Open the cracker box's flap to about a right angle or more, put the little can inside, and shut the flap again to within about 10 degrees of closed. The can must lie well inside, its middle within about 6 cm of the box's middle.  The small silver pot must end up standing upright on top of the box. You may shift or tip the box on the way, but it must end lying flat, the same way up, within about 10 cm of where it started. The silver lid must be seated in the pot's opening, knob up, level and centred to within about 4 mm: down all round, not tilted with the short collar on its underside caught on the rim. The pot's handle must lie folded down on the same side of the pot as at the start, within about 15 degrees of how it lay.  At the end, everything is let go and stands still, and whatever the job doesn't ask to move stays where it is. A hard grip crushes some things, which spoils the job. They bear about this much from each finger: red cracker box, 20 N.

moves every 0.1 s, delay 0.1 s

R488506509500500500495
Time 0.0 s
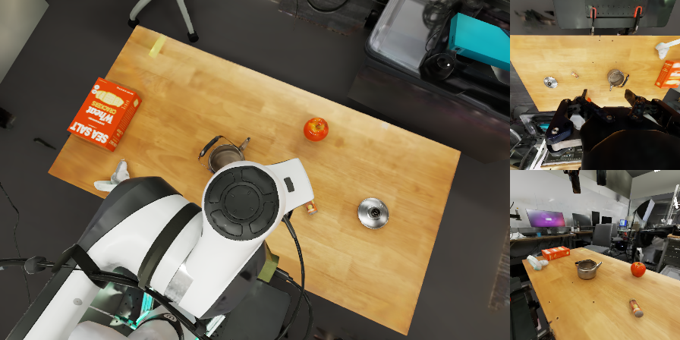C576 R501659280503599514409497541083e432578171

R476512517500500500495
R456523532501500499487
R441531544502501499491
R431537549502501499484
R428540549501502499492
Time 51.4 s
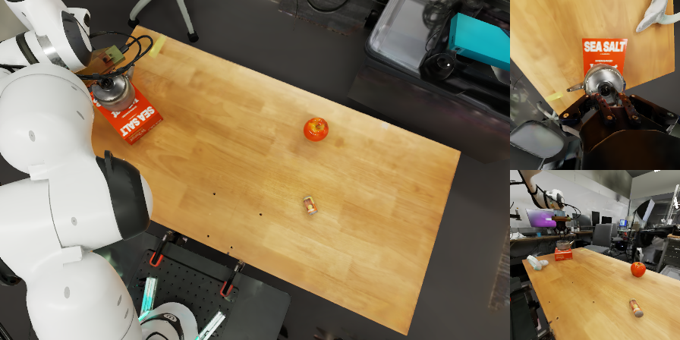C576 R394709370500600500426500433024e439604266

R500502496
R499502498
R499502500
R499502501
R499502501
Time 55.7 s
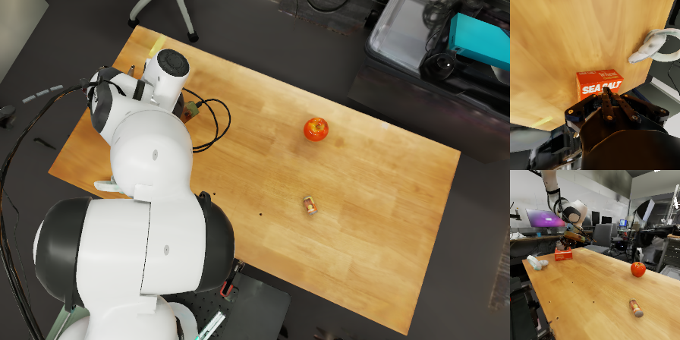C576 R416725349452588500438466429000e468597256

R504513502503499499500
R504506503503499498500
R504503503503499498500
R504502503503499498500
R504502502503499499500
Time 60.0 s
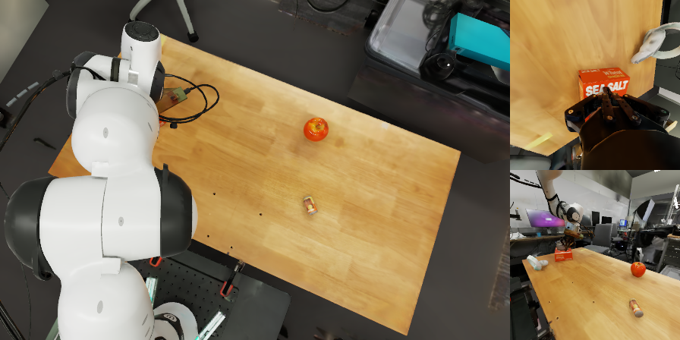C576 R413728353467593487432467434000e456602264

R507501486516500514500
R505505487510499508500
R502505489505499504500
R499502493502499502500
R497499496
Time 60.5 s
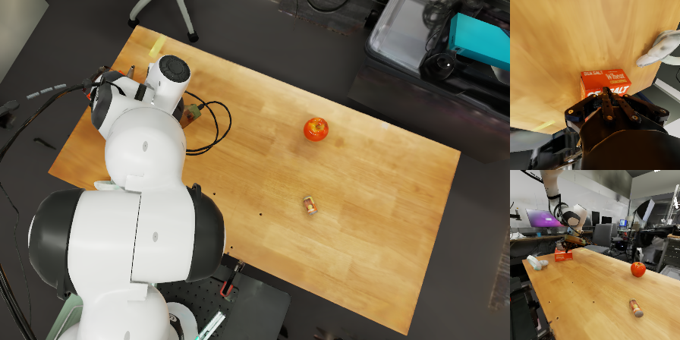C576 R417730350454589502437469429000e465599259

R497497498
R498496498
R498496498
R498496498
R499497498
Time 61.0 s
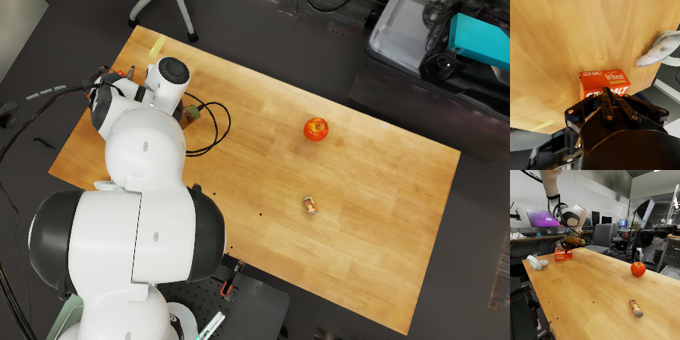C576 R416730350454589502437469428000e465599259

R500498499
hold
hold
hold
hold
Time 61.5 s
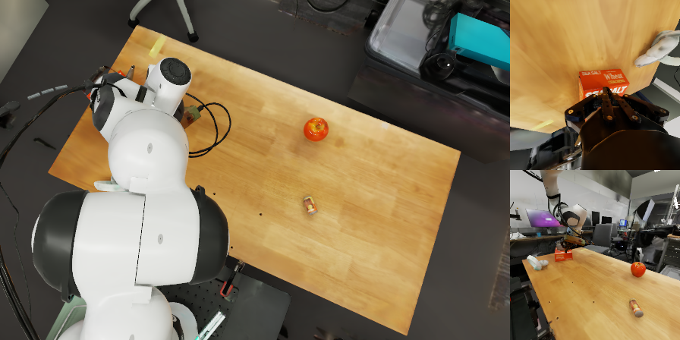C576 R416730349453588502438468429000e466599258

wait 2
R501503500
R501505499
R501509499
R501513500
R501516500
R501517501
R501516501
R501517501
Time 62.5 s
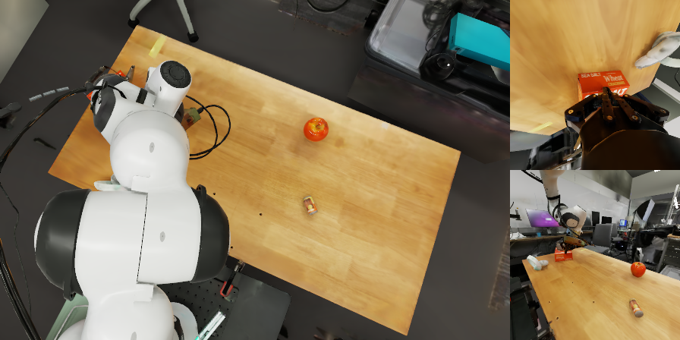C576 R416731349453588502438468429000e466599259

R502518501497501498500
R504519501494501495500
R505520502490501491500
R507522502486500487500
R507523503483500485500
R507524504482500484500
R508524504482501483500
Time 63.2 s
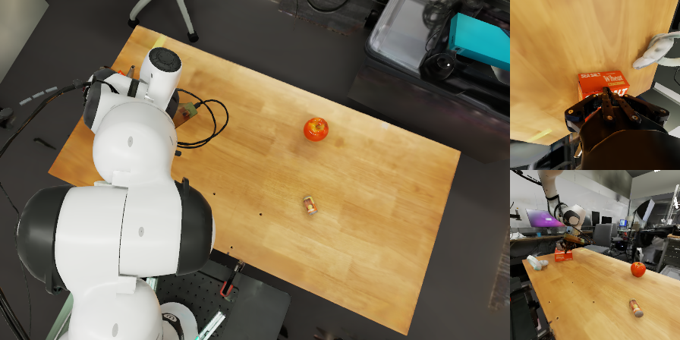C576 R416731349461592492435466432000e461600261

R508525505482501483500
R508525505482501484500
R508525505483501484500
R505519504488501488500
R503512502492501491500
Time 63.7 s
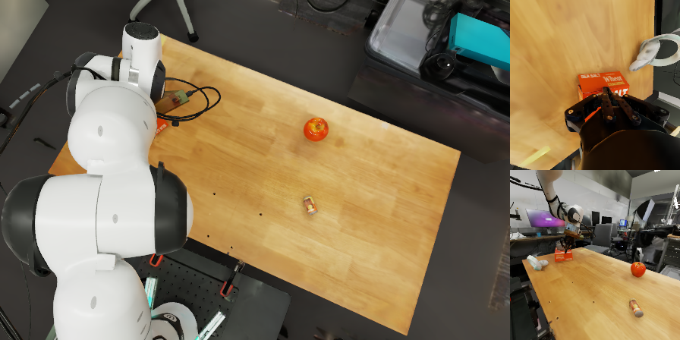C576 R416731349475594475430465438000e453604266

R502503502495502493500
R502494503496502494500
R505491503493508493500
R508490504490514492500
R512489504485523490514
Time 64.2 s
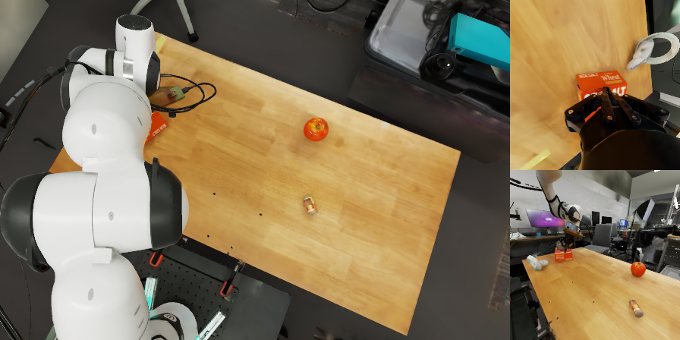C576 R415729349477593471427464442000e451605267

R514489504482530489500
R515492506480535489506
R517496508479537489500
R520502510478538489504
R523507511477538489507
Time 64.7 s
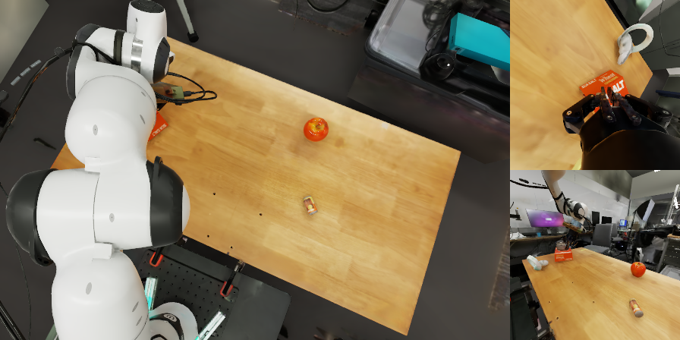C576 R420723349473588462409464481009e451608269

R525511512477538489512
R525512513477538489505
R525512513477538489512
R526511512477538489507
R526510511477537489512
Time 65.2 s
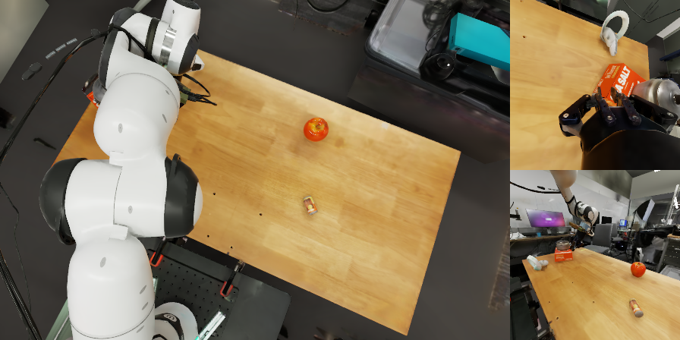C576 R428724352463582456408473528024e454616273

R526509510477536490507
R521513508480531491509
R517517507483526492500
R507532502487518494500
R500544498490511495500
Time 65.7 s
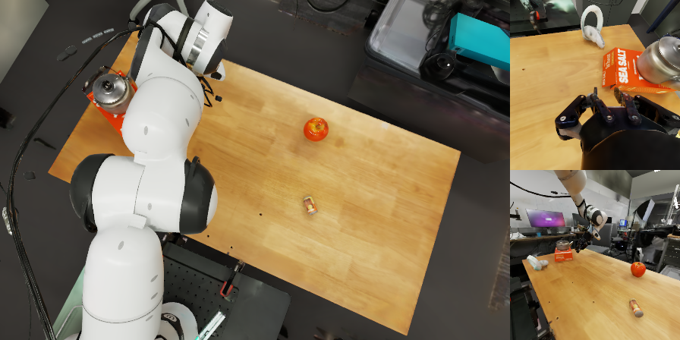C576 R437728356450576457428492569040e459625276

R496547497492506496500
R495546499494504496500
R497533501496503496500
R498520503497503496500
R500510504497502495500
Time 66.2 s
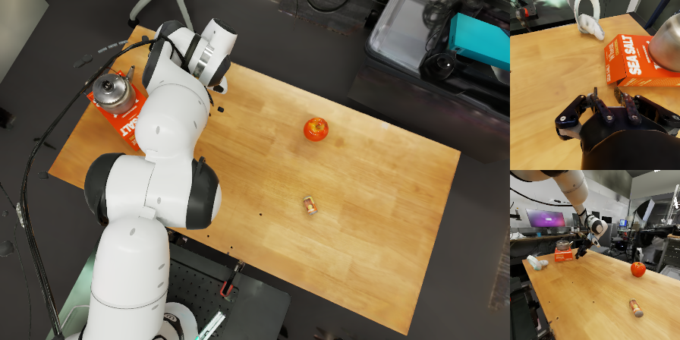C576 R436740354448573456432496574040e460632279

R501506504497502495500
R501505503497502495500
R501507501497502496500
R501507499497501496500
R502507499498500497500
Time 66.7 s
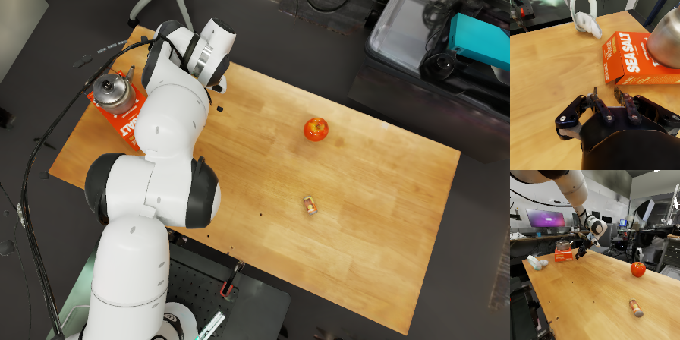C576 R436741355448574457434498575040e459633279

R502504499
R503501499
R503499498
R503498498
R502498497
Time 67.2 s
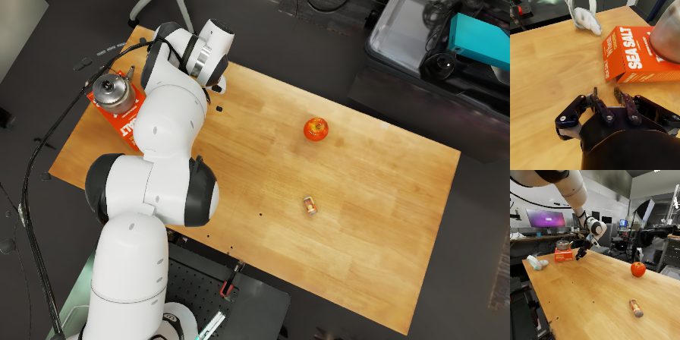C576 R436743355450574456434500575040e458635280

R500498498
R500498498
R500498499
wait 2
R495499497
R490500495500499501500
R487500492
R484500489
R485500488
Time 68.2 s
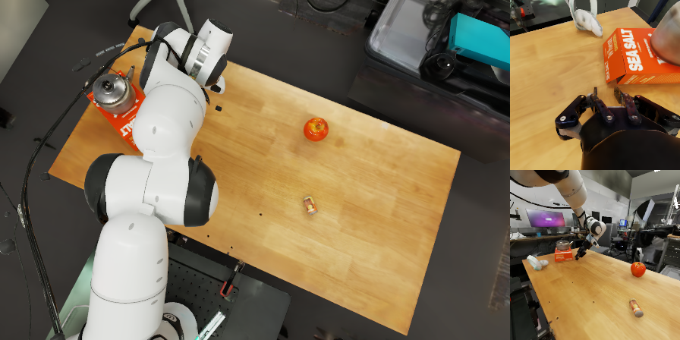C576 R435743354450574455433501574040e458635280

R485499488
R489498492
R492498494
R495498496
R496499498
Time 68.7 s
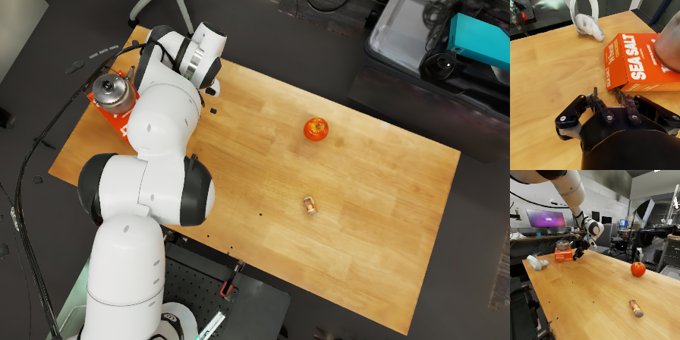C576 R432743351451573453432502574040e457632279

R499499494
R501500489
R504498484
R506496481
R508491480
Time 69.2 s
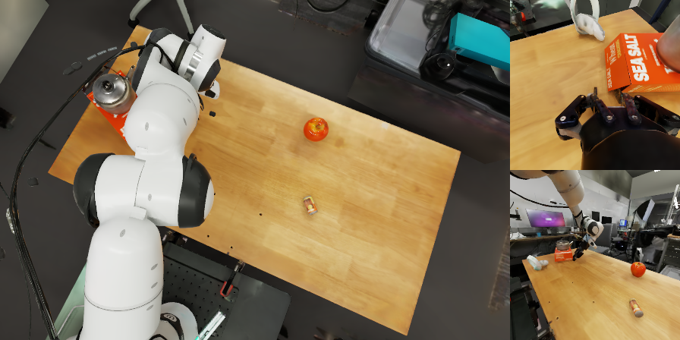C576 R432743349451574454433502574040e457629278

R509487480
R508483483
R506480486
R503485489
R501491492
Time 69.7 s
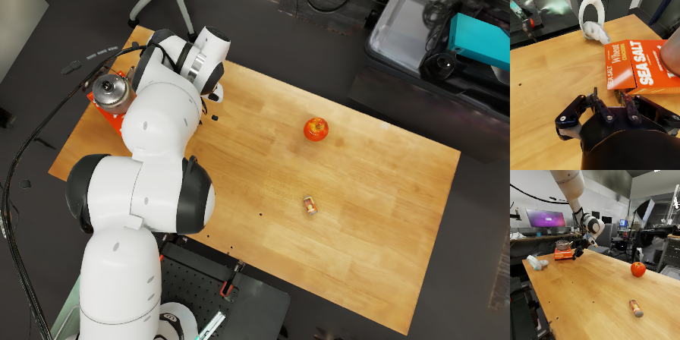C576 R435739345451574454433502575040e458623276

R513496487
R526499483
R532500481
R533500482
R522499486
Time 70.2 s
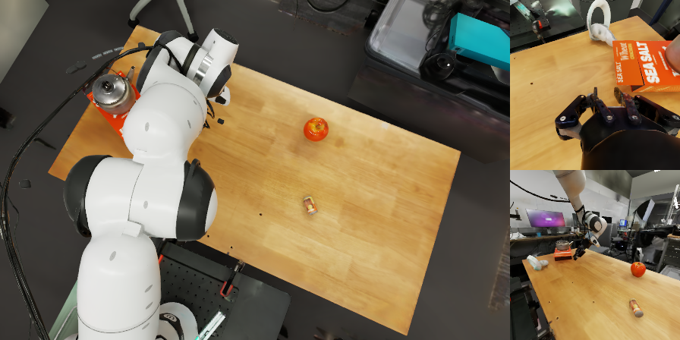C576 R440737342451574454434502575040e459619274

R511499490
R503499493
R500499495
R500500496
R500500498
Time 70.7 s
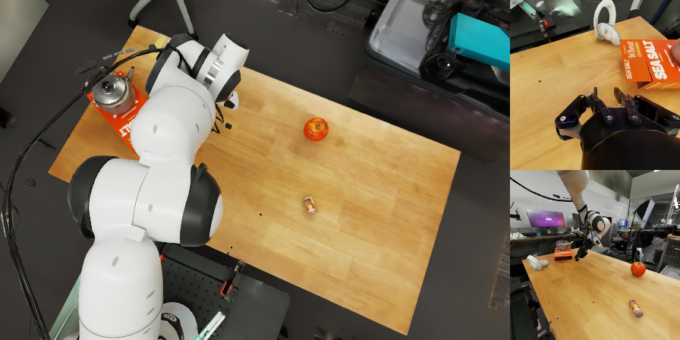C576 R446736339449573454434501575040e462617273

hold
hold
hold
hold
hold
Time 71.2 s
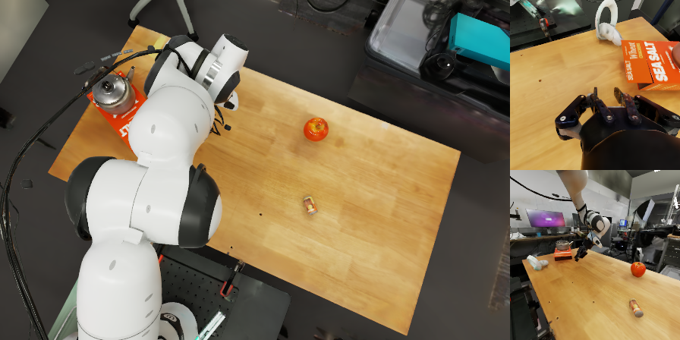C576 R446736339450574455433500574040e461616272

hold
R499501499505495498500
R498500498510490497500
R495499496517483494490
R491496493522477493490
R489493490525474492486
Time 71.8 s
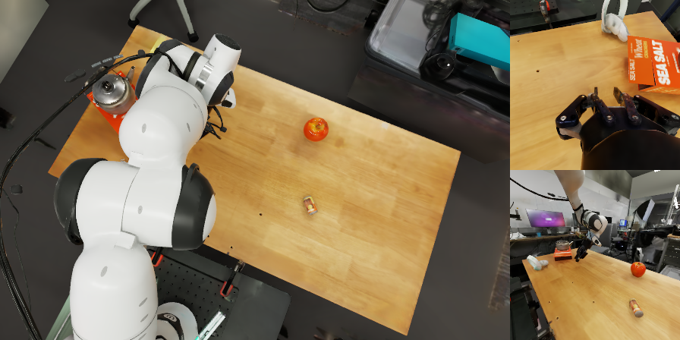C576 R446738340458581459425494566034e459612270

R489491487526472492494
R491491485526472492489
R493491484527472492494
R493493484527472493488
R493494484527471494493
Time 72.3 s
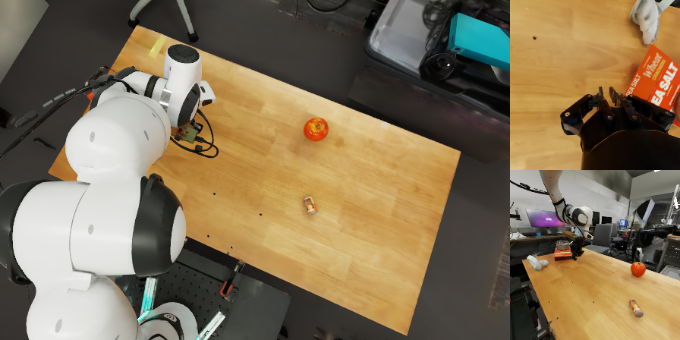C576 R442737339477595477407486535017e452599262

R493495484527471496492
R493496486528471498500
R494498487528471500500
R495499488527472502500
R497500490526472503500
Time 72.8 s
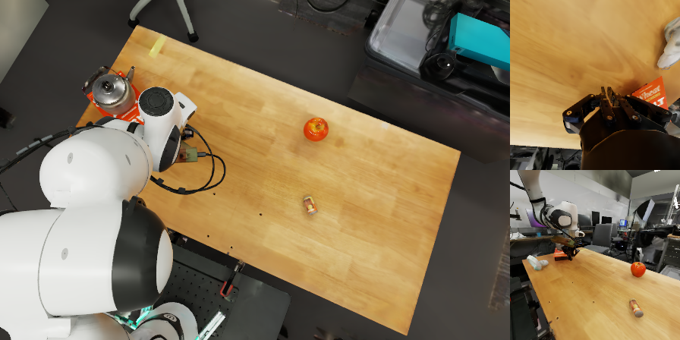C576 R437737336485598510402487487008e452590252

R497501493526472504500
R496503497526473505493
R494506501526473507493
R492506506523477508493
R491505510521481508500
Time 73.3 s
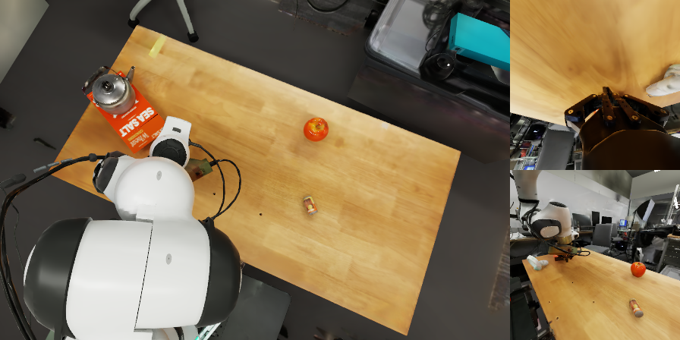C576 R435738329475591533416496447001e472593249

R487505520516488508500
R483504527511493506500
R480502534507497505500
R480500539504500504500
R482499540503501503500
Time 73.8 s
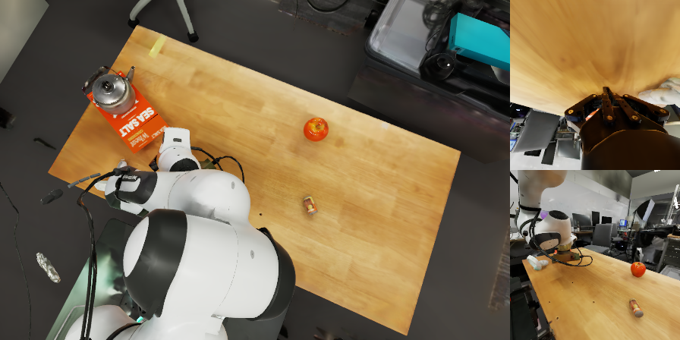C576 R430740331464584541426501433000e488604250

R485500539502502502500
R493502531500504502500
R500504524499505502500
R504504518499505502500
R506504515499505503500
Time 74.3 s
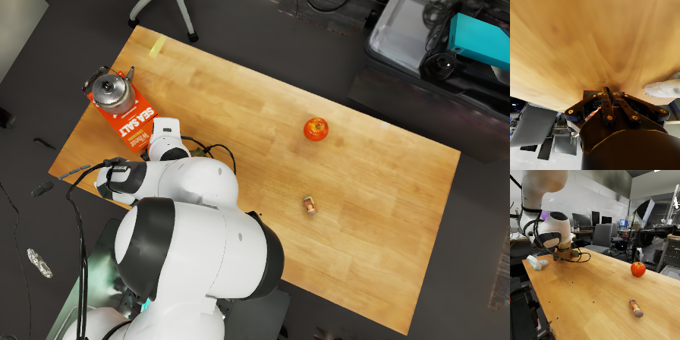C576 R424739337462582543428503431000e485606255

R506495515498505503500
R505487516498505503500
R501477517497504501500
R496468516495503499500
R493461517492503496500
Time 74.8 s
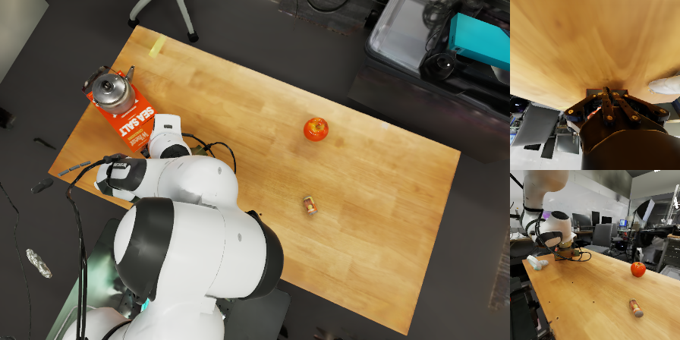C576 R424737340463582543426502432000e483605254

R492457519490503494500
R492458517490503492500
R494460515490503491500
R500471510492503493500
R504481506495503496500
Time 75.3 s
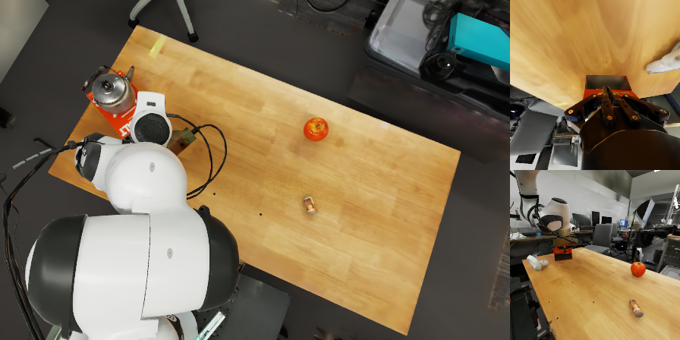C576 R419726345468588536427501432000e469593251

R506489504496503498500
R507496502497503500500
R505499502497503501500
R503498502497503501500
R502497503498502501500
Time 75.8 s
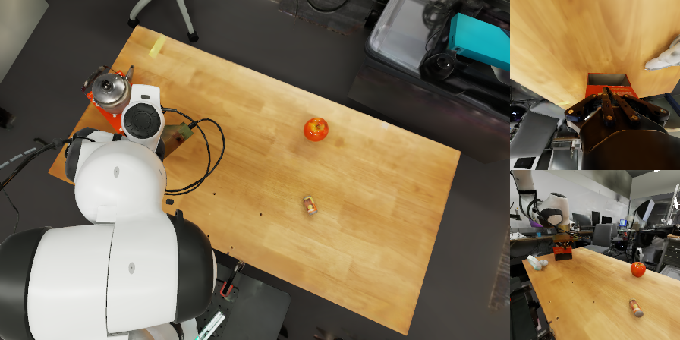C576 R420723346471590534426502433000e463589248

R501496503
R500497502
hold
hold
hold
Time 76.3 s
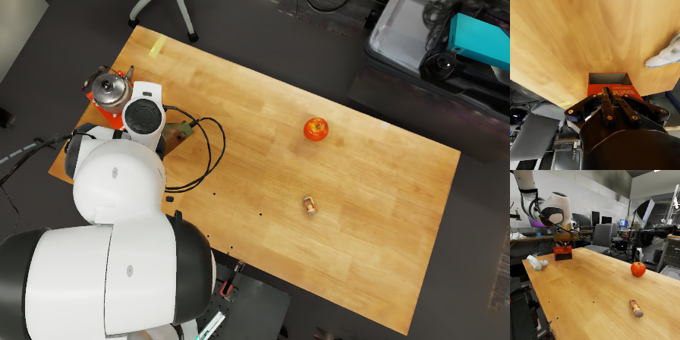C576 R421722347471590533425500434000e463588248

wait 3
R511498488
R521495478499501500500
R544495464497502498514
R563496455495502495505
R578498451493502493508
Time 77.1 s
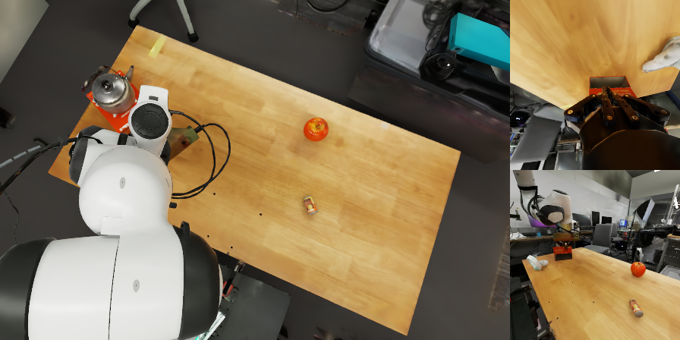C576 R427721342472591532423498436007e466586244

R583499451492502491500
R583500452492502491511
R582500453491502491506
R580500454492502492511
R581500455493502492506
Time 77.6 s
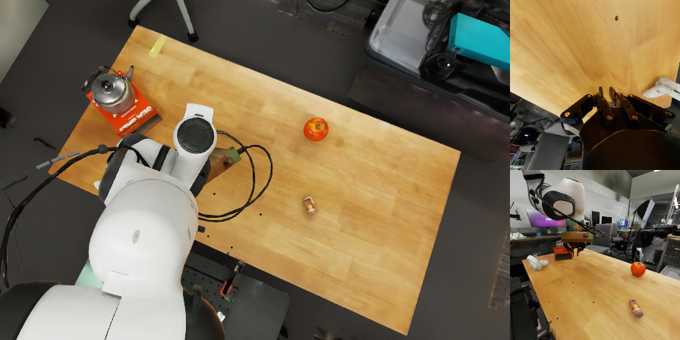C576 R459723325481596522419498442017e467580231

R582500456495502493512
R583501456496502494507
R583502457497502495512
R582503457498502497506
R581504458500501498511
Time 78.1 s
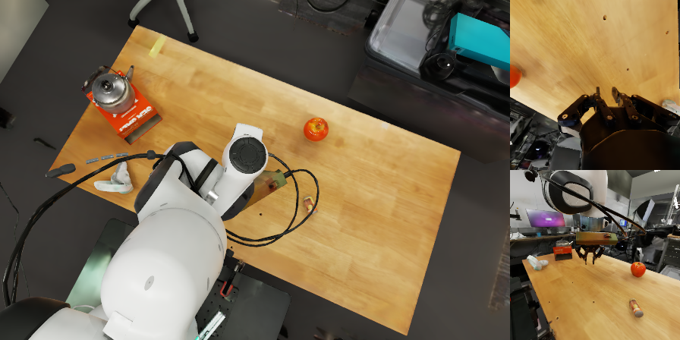C576 R490723310489598516414499449033e467578224

R581504460501501499505
R581504462503501501511
R581505464504501502507
R578507468506501503511
R575509471507501504505
